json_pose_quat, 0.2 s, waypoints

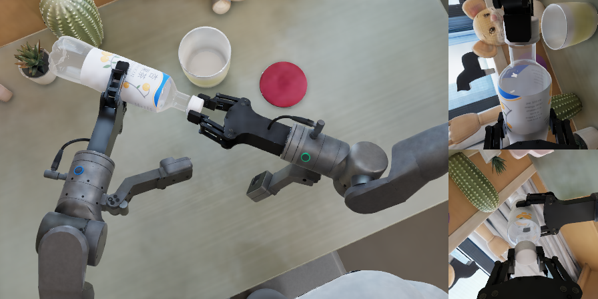R 384 -12 206, 71 71 -1, -61 62 50, 30. L 468 79 209, 78 -53 -35, -25 25 -94, 59. Camera 173 40 1038, 16 -7 -98, -40 -92 0
{"right": {"position": [0.384, -0.012, 0.206], "rotation": [0.559, -0.092, 0.704, 0.428], "gripper": 0.030}, "left": {"position": [0.468, 0.079, 0.209], "rotation": [0.283, -0.361, 0.737, -0.497], "gripper": 0.059}}

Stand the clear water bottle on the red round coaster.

{"right": {"position": [0.387, -0.009, 0.206], "rotation": [0.559, -0.094, 0.703, 0.428], "gripper": 0.000}, "left": {"rotation": [0.284, -0.360, 0.737, -0.497], "gripper": 0.019}}
